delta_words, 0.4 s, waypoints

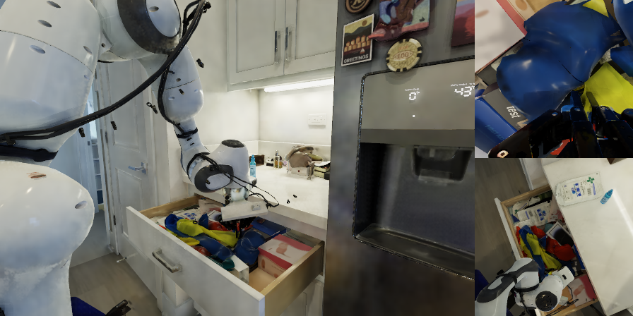R 1 388 758, 4 96 29, -98 9 -16, 9. Camera 293, 0 16 99, 100 0 0

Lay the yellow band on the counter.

R left 30 up 114 away 13 tipaway 1 cw 2 tipleft 1 close 9
